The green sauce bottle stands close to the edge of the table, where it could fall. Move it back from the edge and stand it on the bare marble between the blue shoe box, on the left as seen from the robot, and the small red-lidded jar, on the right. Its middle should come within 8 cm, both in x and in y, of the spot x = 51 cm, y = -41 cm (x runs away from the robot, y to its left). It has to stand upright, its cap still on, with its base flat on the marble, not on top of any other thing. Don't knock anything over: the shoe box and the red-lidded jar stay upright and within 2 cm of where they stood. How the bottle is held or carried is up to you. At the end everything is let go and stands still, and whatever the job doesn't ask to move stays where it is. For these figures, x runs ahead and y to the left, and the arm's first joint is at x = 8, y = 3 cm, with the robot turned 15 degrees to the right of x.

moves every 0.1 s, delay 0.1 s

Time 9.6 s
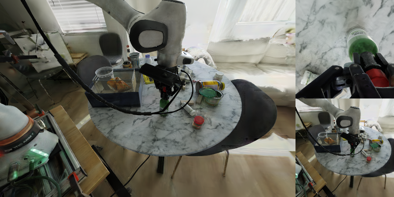C542 R514594348498600499427499568024e412472330

R509509503502498498490
R508509502
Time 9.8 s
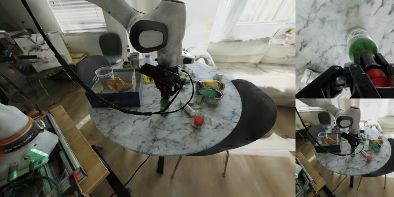C542 R515594349499600499426500568024e412472330

R506508501
R504505500
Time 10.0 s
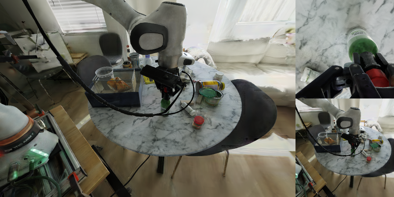C542 R516595349499600500426499567024e413473330

R502503500
R500503500
